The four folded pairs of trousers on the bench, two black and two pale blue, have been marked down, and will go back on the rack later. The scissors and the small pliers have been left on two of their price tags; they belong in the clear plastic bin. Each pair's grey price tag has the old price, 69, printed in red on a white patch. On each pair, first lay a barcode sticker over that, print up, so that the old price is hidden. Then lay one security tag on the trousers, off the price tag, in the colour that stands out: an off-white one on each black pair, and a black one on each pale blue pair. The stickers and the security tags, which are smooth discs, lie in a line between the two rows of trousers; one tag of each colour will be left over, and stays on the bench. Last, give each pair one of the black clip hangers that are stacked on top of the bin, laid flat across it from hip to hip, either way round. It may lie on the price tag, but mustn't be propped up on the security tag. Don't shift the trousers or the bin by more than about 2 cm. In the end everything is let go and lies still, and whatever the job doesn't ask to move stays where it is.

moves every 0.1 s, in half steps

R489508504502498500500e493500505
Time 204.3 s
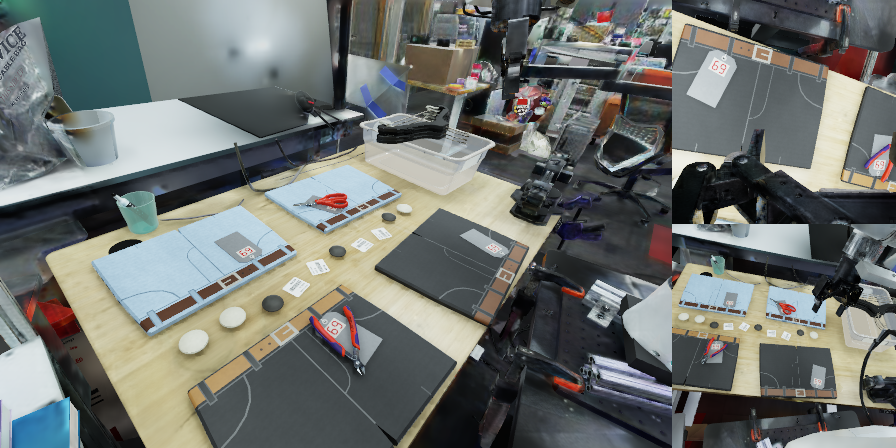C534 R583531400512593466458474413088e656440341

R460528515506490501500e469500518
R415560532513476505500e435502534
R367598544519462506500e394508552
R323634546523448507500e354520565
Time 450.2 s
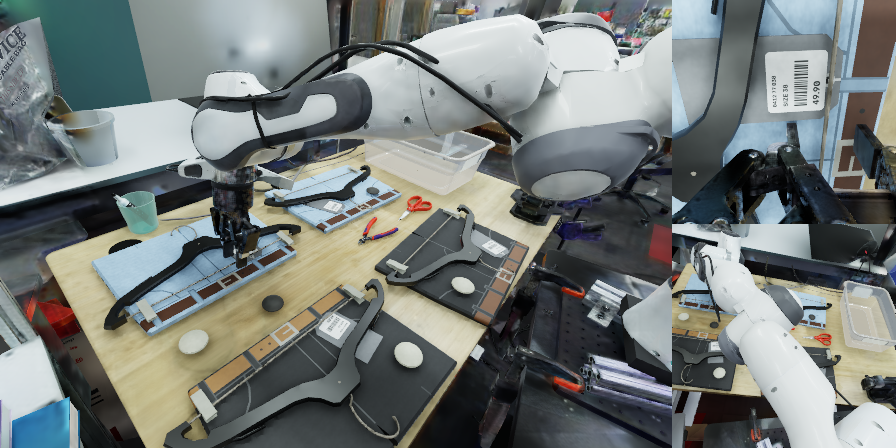C534 R461614380496599484572491432045e572519348

R504500501500500498523
R504500501500500498513
hold
hold
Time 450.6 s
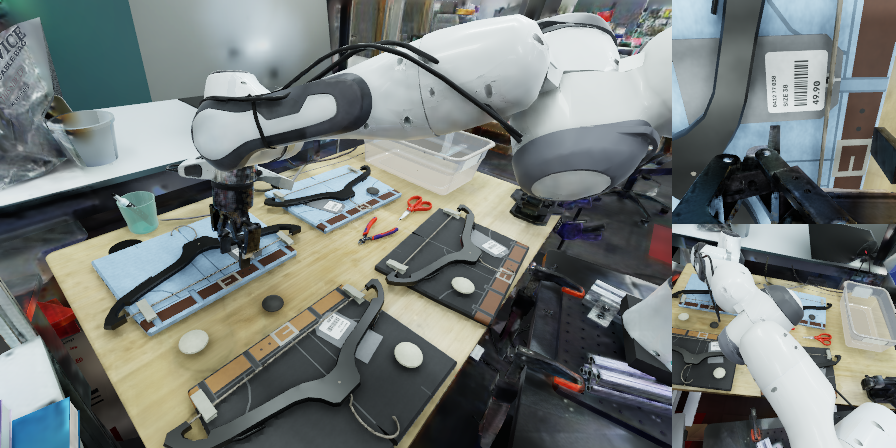C534 R461614380497599484572491432068e572519348

hold
hold
hold
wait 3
R505472507
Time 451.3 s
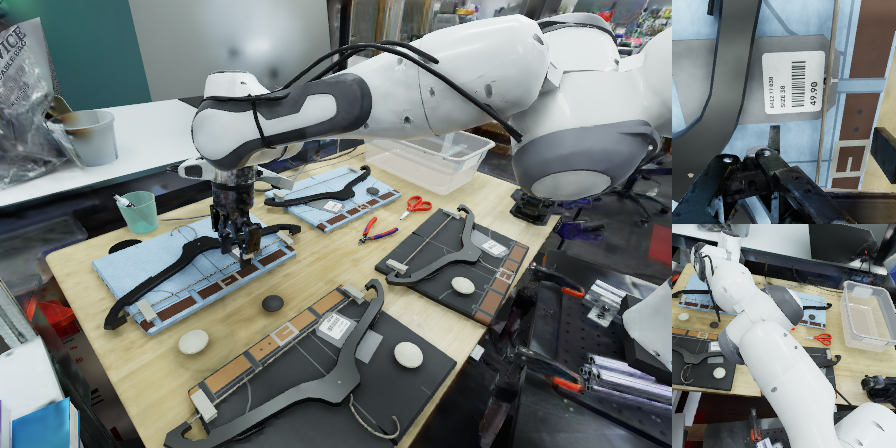C534 R461614379497599484572491432068e572519348

R507444514
R524426522
R541414528
R566430533502500498500
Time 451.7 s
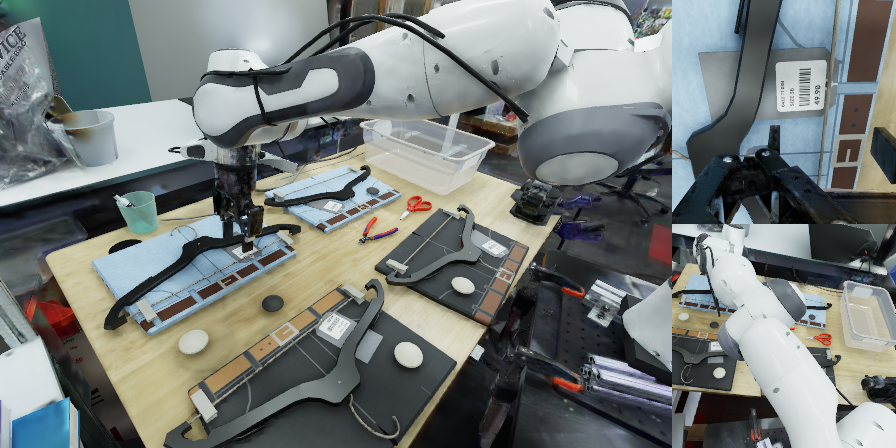C534 R463605385496599485572492431068e572513347

R587448534503498497500
R600472531505498497500
R604488530
R606496530506498499500
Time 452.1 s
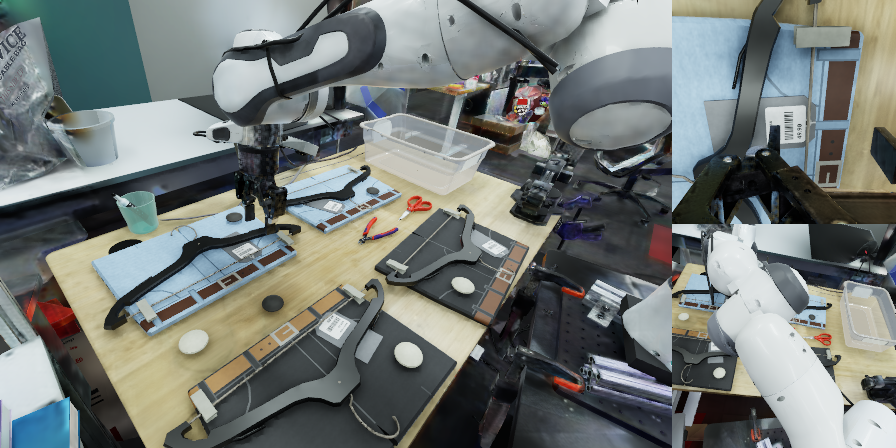C534 R472600391498599487572492431068e573502343

R608498531506498499500
R608496531506498499500
R606494530506498501500
R606492530508498502500
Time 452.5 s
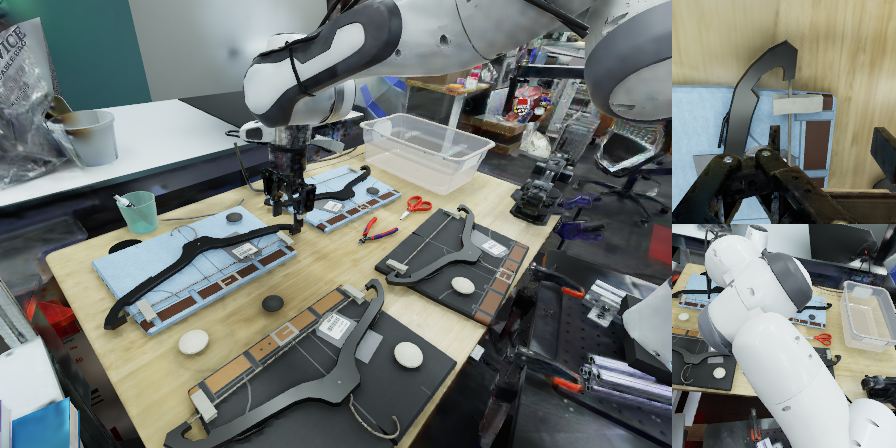C534 R487601399499599490572494431068e576492338

R604492530508498502500
R604490530506496501500
R603490527506496501500
R602490529506496501500
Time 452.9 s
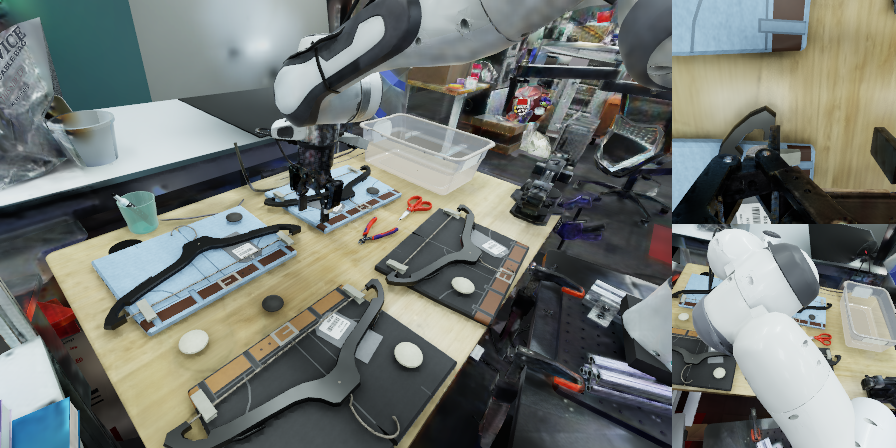C534 R501601407500600493572495431068e579486336

R600490529508496502500
R600492529508496502500
R598492528508496502500
R573492514
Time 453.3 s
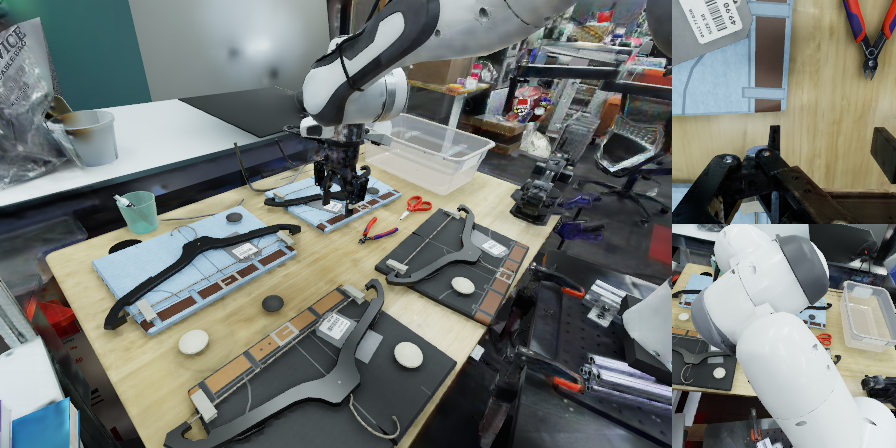C534 R513601413500600496572497431068e581481335

R565490511
R559490509504496501500
R557490511506496501500
R546490506
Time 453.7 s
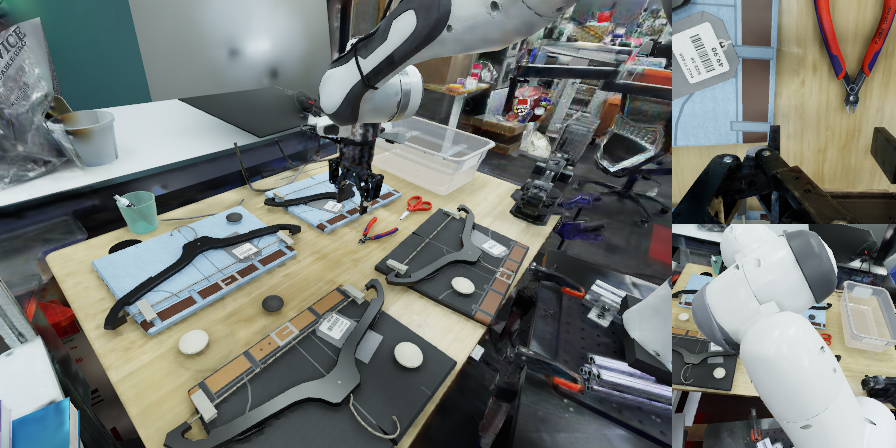C534 R522601417501600498572498431068e583478335

R540490503
R534492502
R533492501
R531492501
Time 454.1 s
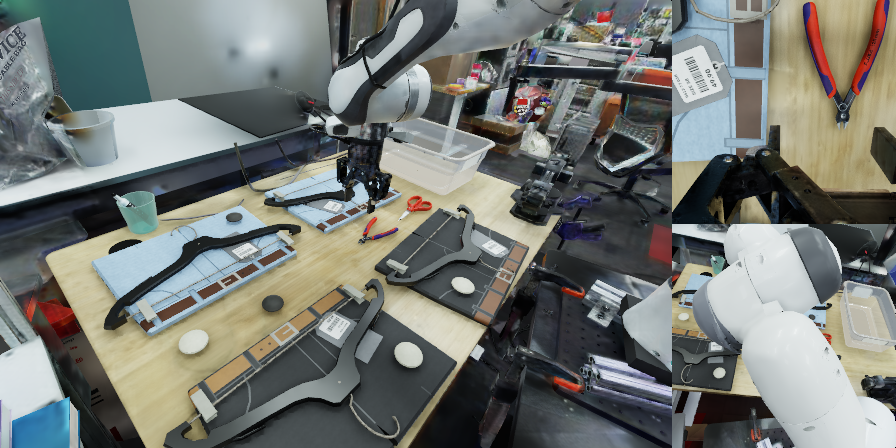C534 R526601419501600498572498431068e584476335

R527492500
R524490501503496503500
R524490501503496503500
R524490501
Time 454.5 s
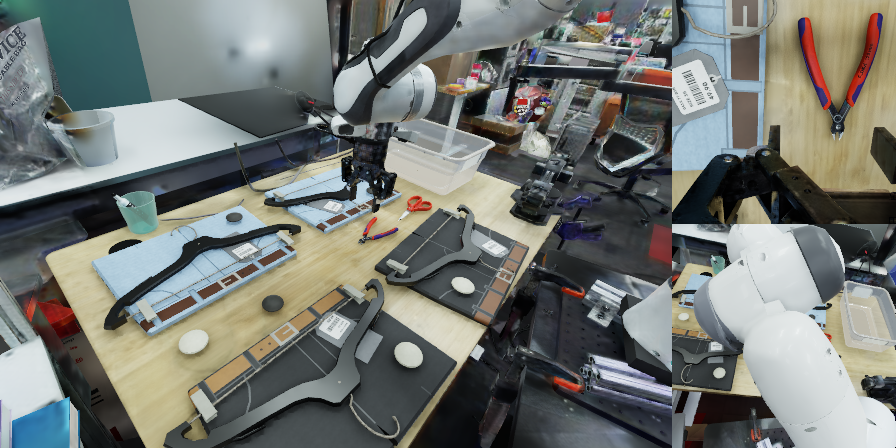C534 R529600421501600499572498431068e585476336

R519492498
R513492495
R510492492
R508492492
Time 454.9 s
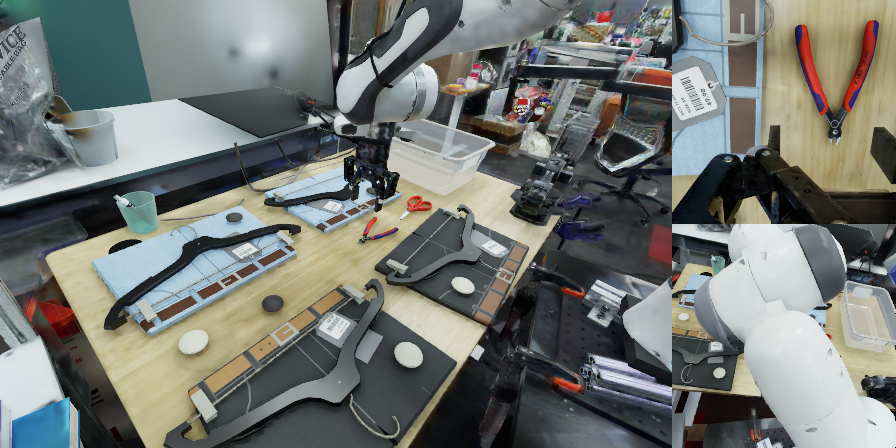C534 R530600421501600499573498431068e585475336

R508492492
R506492491
R504494491
R501498494
